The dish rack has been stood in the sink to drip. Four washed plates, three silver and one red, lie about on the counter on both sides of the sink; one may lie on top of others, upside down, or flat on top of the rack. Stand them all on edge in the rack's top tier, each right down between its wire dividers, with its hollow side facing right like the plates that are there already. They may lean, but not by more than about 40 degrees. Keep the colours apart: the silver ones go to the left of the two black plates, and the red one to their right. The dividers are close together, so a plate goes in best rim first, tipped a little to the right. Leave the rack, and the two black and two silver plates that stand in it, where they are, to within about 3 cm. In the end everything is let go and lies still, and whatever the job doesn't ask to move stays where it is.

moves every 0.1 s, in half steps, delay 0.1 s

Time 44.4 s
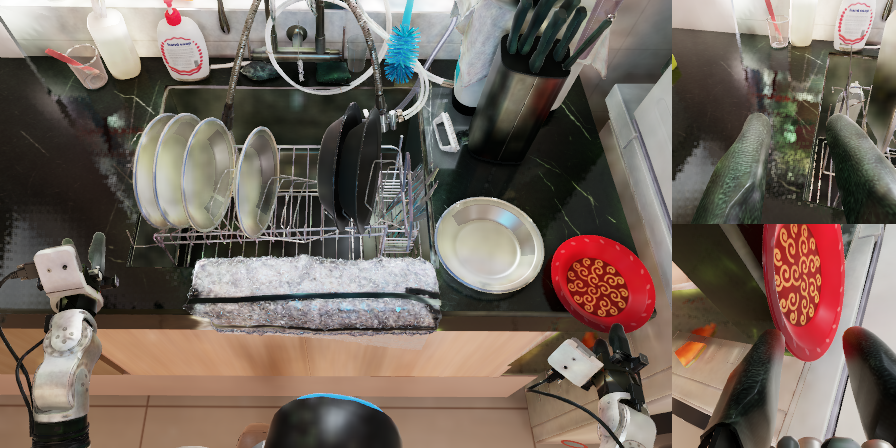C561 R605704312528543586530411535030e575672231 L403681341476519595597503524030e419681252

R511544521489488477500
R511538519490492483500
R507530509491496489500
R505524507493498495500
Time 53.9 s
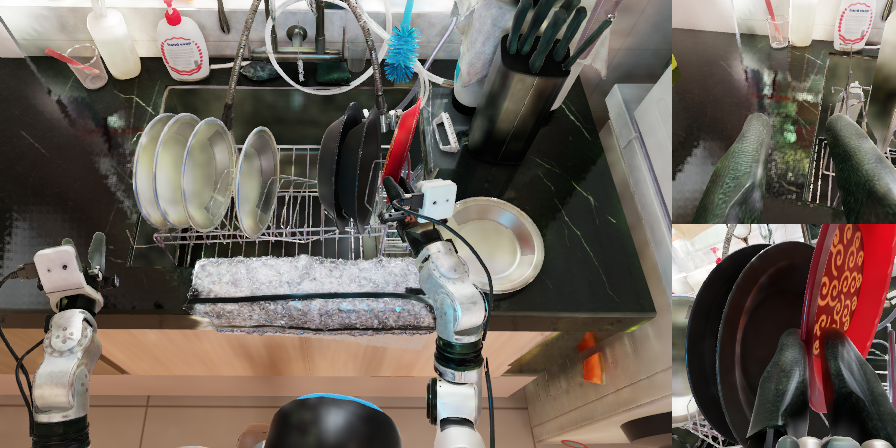C561 R521675364468507594592525530006e541692282 L403681341476519595597503524030e419681252

R500554502502496500494
R502546502501498496494
R502546502499500492494
R498538502496500486494
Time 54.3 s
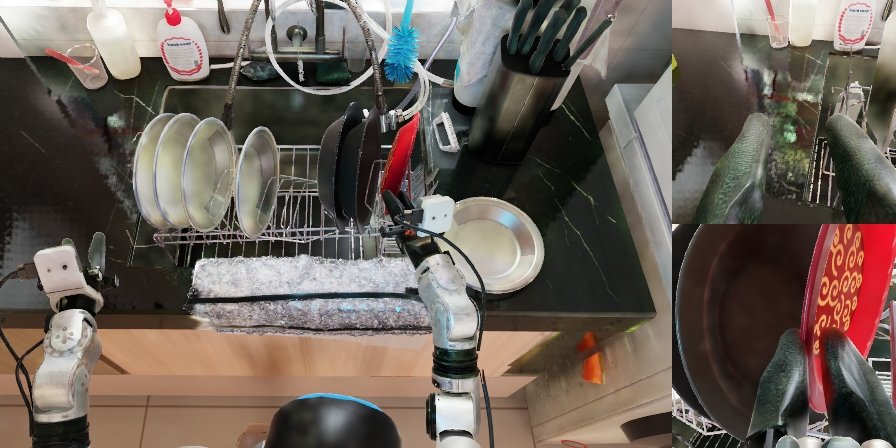C561 R522684364467506594592525531006e541696278 L403681341476519595597503524030e419681252

R492534503496498482494
R490532503494498483494
R490524501494498489494
R490524501495498491494
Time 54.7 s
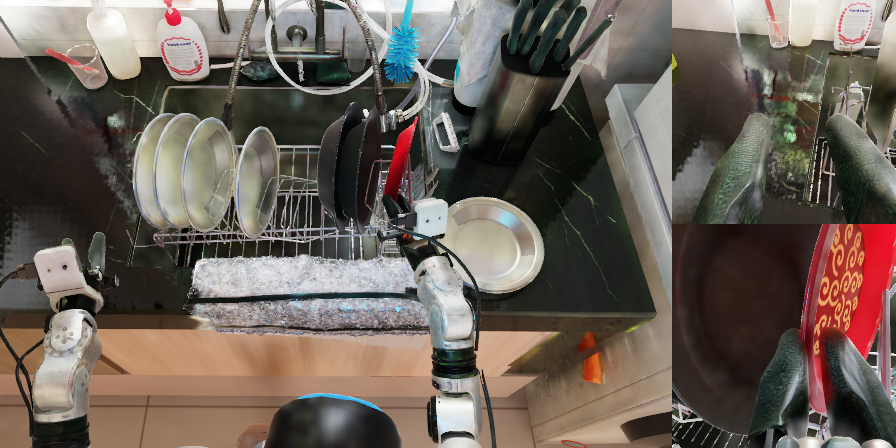C561 R522688365468509594594517530006e542696278 L403681341476519595597503524030e419681252

R490528501492498489494
R488532502492498487494
R488538500490500485494
R490538499489500489494
